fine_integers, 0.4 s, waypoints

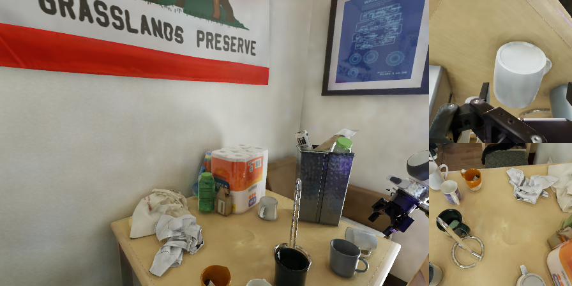R 438 -368 97, 37 37 -85, -70 71 0, 87. Camera 257 577 573, 77 -60 -21, -61 -79 2
43814,-36840,9678,-9968,24207,2817,8746

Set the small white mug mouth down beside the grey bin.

46303,-34486,3645,-9214,24494,2595,8780
